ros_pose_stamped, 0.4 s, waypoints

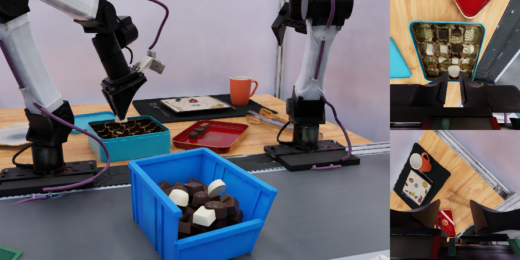R 266 -401 258, 56 -37 -74, -71 -67 -21, 84. L 152 135 104, 9 -35 -93, -97 -23 -1, 29. Camera -860 203 354, 93 -24 -29, -25 -97 0
right_pose: {position: {x: 0.2662, y: -0.4006, z: 0.2578}, orientation: {x: 0.841, y: -0.402, z: 0.358, w: 0.047}}
right_gripper: {position: 0.0844}
left_pose: {position: {x: 0.1520, y: 0.1354, z: 0.1037}, orientation: {x: 0.770, y: -0.610, z: 0.148, w: 0.112}}
left_gripper: {position: 0.0290}

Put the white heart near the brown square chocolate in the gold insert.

right_pose: {position: {x: 0.2663, y: -0.4006, z: 0.2579}, orientation: {x: 0.841, y: -0.402, z: 0.359, w: 0.047}}
left_pose: {position: {x: 0.1430, y: 0.1646, z: 0.0984}, orientation: {x: 0.762, y: -0.622, z: 0.138, w: 0.117}}
left_gripper: {position: 0.0181}
